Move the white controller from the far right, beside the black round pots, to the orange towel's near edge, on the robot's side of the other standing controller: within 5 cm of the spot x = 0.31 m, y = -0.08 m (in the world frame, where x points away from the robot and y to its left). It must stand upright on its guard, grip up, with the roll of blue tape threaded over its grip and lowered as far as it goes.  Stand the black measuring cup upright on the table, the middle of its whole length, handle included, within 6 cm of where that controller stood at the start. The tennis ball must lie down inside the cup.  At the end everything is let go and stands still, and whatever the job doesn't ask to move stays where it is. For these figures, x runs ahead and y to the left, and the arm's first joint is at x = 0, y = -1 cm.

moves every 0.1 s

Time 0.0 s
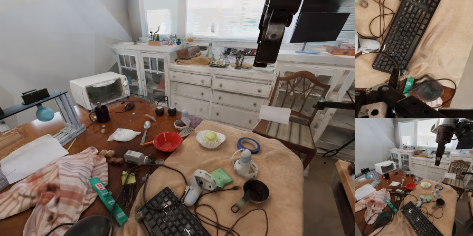C531 R529516309487597478460474412088e652442288

R499506511500494498500
R498513522500489497500
R496526545501477493500
R493535565501468490500
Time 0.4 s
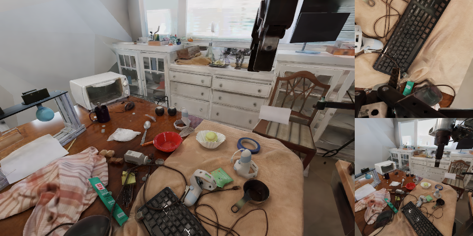C531 R530520315492597478471476407088e647442291

R489542579502461488500
R485545586503458487500
R483546588504456486500
R482545587505456487500
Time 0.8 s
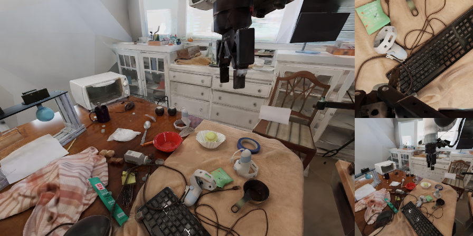C531 R529535339511598483508482402088e628446301

R482543586507455488500
R483542587507455489500
R484540587508455490500
R484540587509456491500
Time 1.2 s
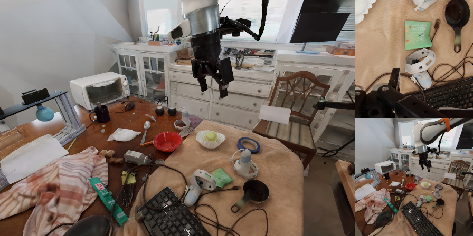C531 R527549364526596500548487414088e612454310

R483540589510456493500
R482542589511455495500
R482543589511455497500
R482543589511455498500
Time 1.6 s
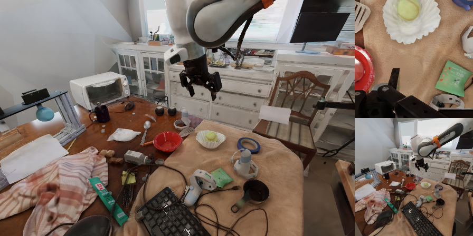C531 R523563389526594523581492442088e604462317

R484542588511454499500
R485543587512454500500
R487544585512454501500
R488544583511454502500
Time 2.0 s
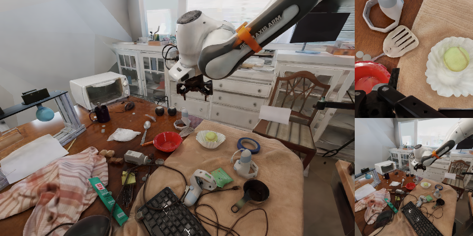C531 R519576416510589543598497483088e601469326

R489541576510457503500
R489538570509460503500
R489529555508469503500
R487520543506475503500
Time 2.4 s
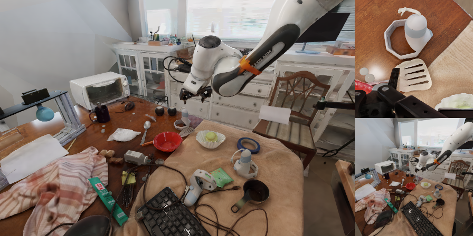C531 R519588435490586550598500519088e601477336

R486509527504484502500
R485501516503490502500
R486497509502494502500
R488496505502496502500
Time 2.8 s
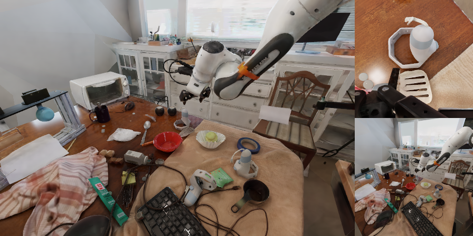C531 R517590439485585551596500528088e601480339

R491497505502497501500
R493498505501498501500
R495499505
R496500504
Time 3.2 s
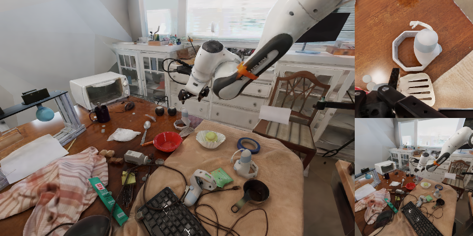C531 R515590440484584552596500530088e601481340

R498500503
hold
hold
hold
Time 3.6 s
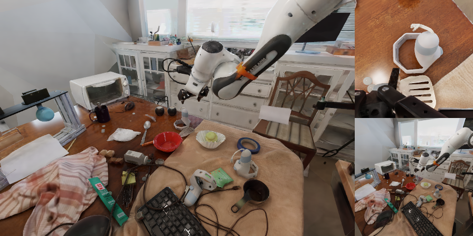C531 R515590440483584552595501530088e601482341

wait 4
R500508504
R498516508
R494531516
R490543523
R486549528
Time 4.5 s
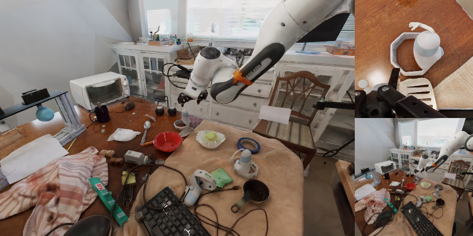C531 R515597443484584551595500530088e600488343

R484550530501499501500
R483546529
R483540527
R484533524
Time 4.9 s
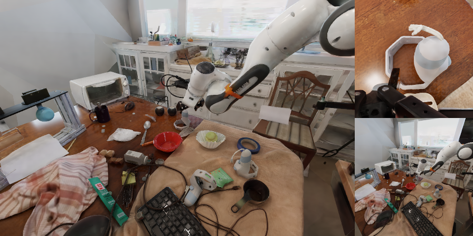C531 R513611450484584552595499531088e597502349

R485528522
R487523519
R489520516
R491515512
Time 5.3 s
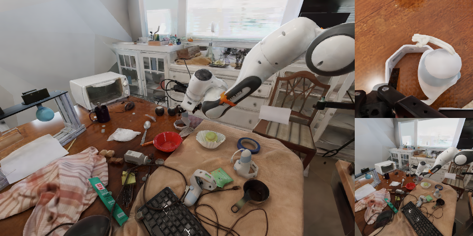C531 R510617455482583552595501531088e597513351

R492511509
R494507505
R495504502
R496502500
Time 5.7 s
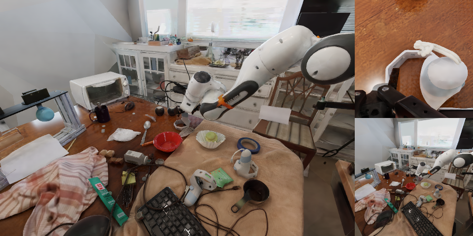C531 R509619457481583553595501531088e597518352

R497502499
R498502499498501499460
R498502498498501499460
R499501498499500499460
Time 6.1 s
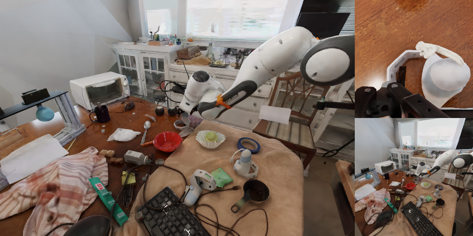C531 R509620457482584552595501531071e596519352

R500501499500500499460
R500501500500500500460
R500500500500500500460
R500500500500500500460
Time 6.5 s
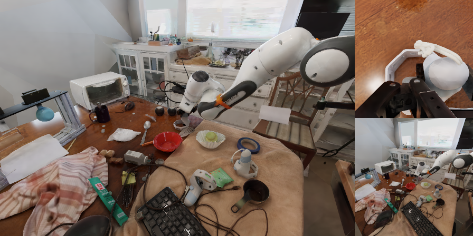C531 R509620457483584551595501531043e596519352

R500500499500500500460
R500500499500500500460
R500500499500500500460
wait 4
R498493500
R496487502
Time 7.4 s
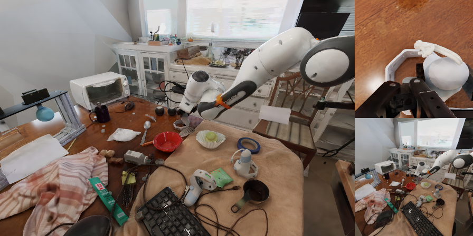C531 R508620457483584551595501531043e596519352

R496472502
R496457503
R498446502
R501440500
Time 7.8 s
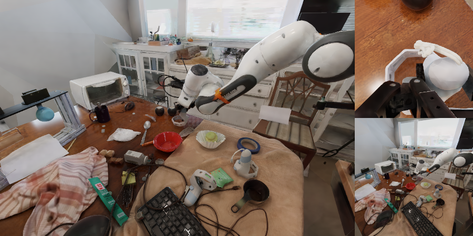C531 R506611459482583553595501531043e596516351

R504449497
R507461494
R509477493
R510488493
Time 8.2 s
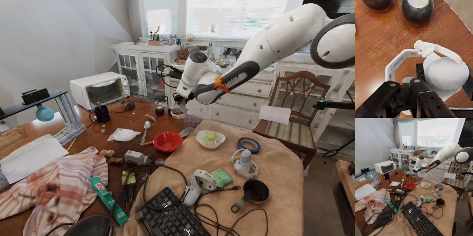C531 R505600460482583553595501530043e597509350

R509494493
R509496494
R508494495
R507492496
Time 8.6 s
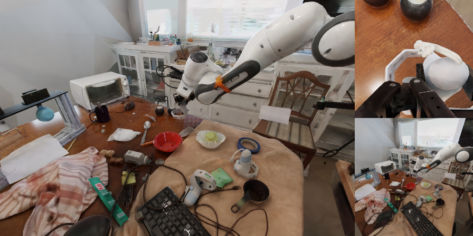C531 R506600459483583552595501530043e597507350

R506492497
R505495497
R503499497
R502502498
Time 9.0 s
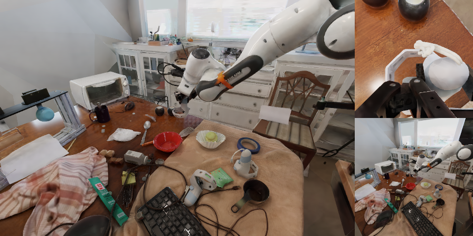C531 R507598458483584551595501531043e598504350

R500503499
R499502501
R499501502
R498500502
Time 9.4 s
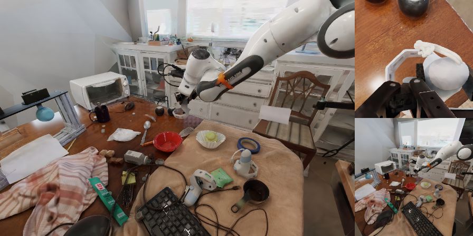C531 R508598457483584551595501531043e598504350

R498500502
R498500502
R498500502
R498500502
R498500503
R498500503
R498500503
R498500502
R499501502
R499501502
R499502501
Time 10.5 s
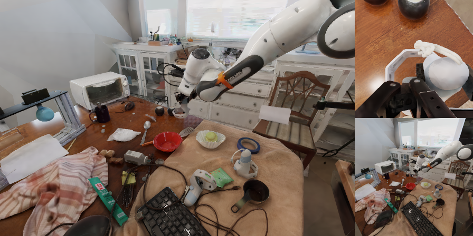C531 R507598458483584551595501531043e598504350

R499502501
hold
hold
hold
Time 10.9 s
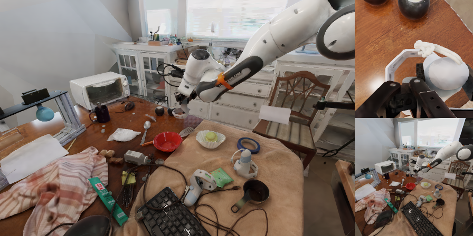C531 R507599458483584551595501531043e598505350

hold
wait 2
R507497491500503500490
R514495483500506500490
R529490463500513500490
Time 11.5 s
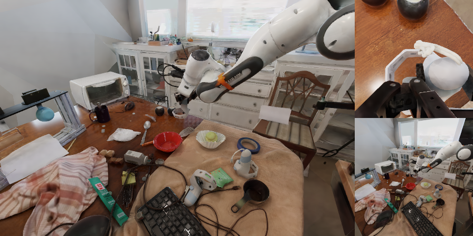C531 R508599457484584552596501528043e598503349

R544483445500518499490
R558476430499522499490
R569470420498525499490
R577468415497527499490
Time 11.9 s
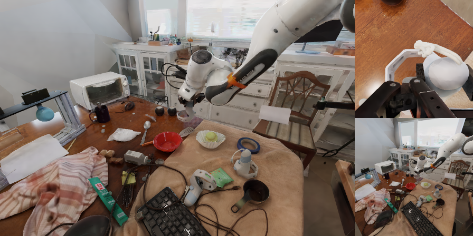C531 R516596443494582556600501510043e596487339

R583469413497527500490
R586471412497528499490
R587473411497528499490
R585473411497528499490
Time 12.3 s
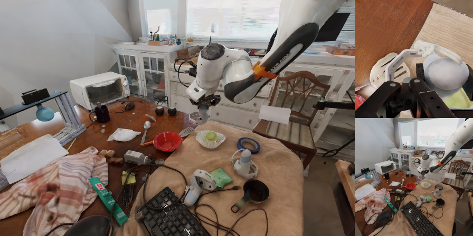C531 R533589422507583556599502484043e601469325

R584473411497528499490
R582473413498528499490
R581473414498527499490
R581476415498527499490
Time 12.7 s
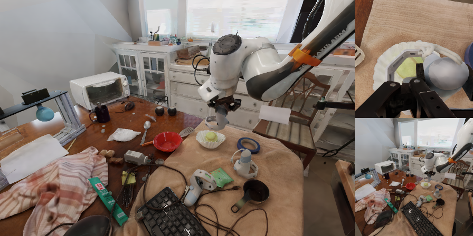C531 R550583400522583551591501459043e611456313

R580478415498526500490
R580484413498527500490
R579488411497527500490
R578494410497528500490
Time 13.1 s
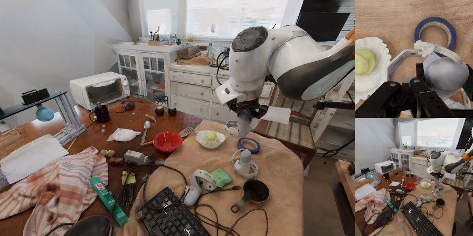C531 R568579380534583545578502437043e624448306

R577498410497528500490
R572513417498526500490
R568525423498523500490
R559540435498519500490
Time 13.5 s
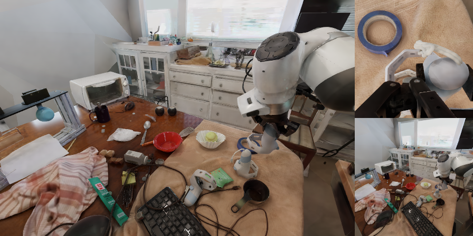C531 R584584359542583535561502421043e632445301

R550550445498516499490
R539554456498513500490
R532557463498511499490
R526555471498509499490
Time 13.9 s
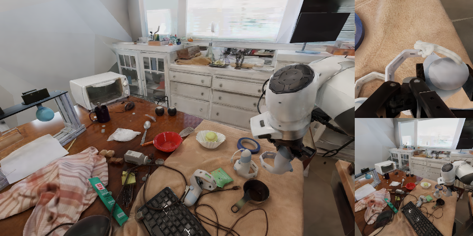C531 R593598348545584529551502414043e627446302

R522553476499507499490
R518547482499505498490
R516542487500503498490
R513534491
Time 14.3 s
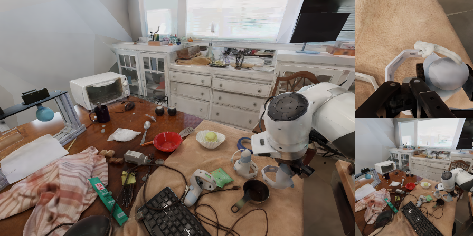C531 R595611344547584527548501412043e615451306

R510529494
R509521496
R509515496
R509509496
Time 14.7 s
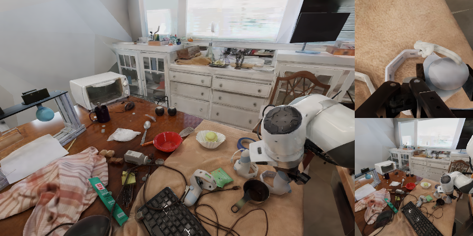C531 R595618344547584527548501412043e608455308

R510504496
R510502496
R510502496
R510502496
R510502496
R510502495
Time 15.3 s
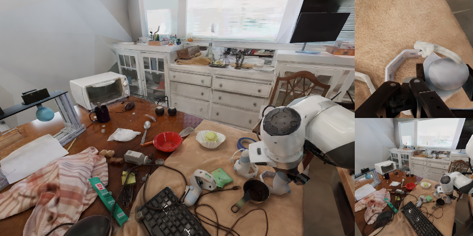C531 R595618344547584527547502412043e608456308

R510502495
R510501495499501499521
R510501495499501499521
R510501495499501499521
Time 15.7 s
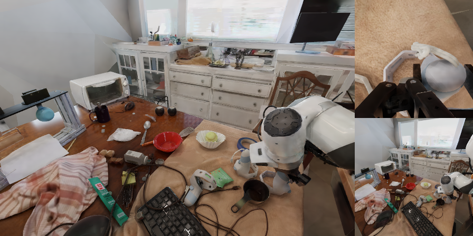C531 R597618343548584527547501412053e608456308

R507501496499501500514
R502499499499500501506
R498498501
R498498501
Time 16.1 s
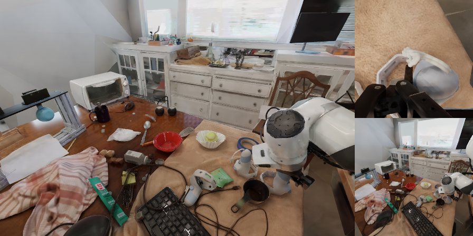C531 R598619342548584526546501411064e608456308

R498497501
R498497501
R498497501
R499497501
R499497501
R500498501
hold
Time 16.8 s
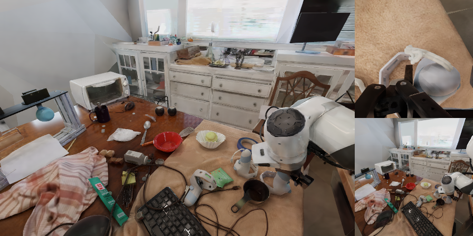C531 R598619343547584526546501411064e608456308

hold
hold
hold
hold
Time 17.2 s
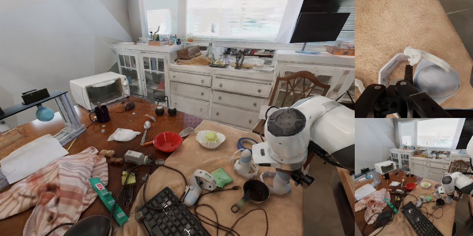C531 R598619343547584526547501412064e608456308

hold
hold
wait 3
R495494501500500499507
R490489501500500499507
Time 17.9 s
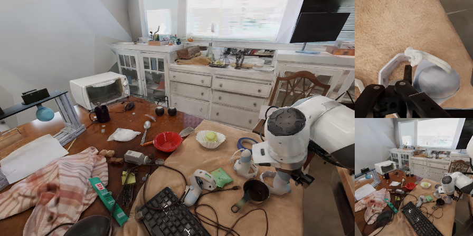C531 R598618343547584526547501412068e609455308

R483476498500501499505
R476464494
R472454492501502499472
R470447490501501499472
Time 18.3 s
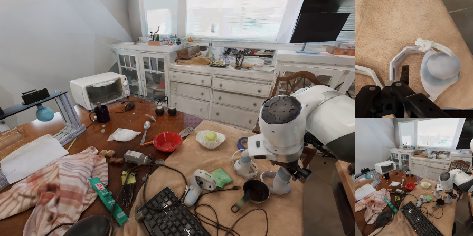C531 R591610343547584526547501412066e614452306

R474451513501506497473
R478456536501510496481
R479472559501514495491
R480486574501517494500
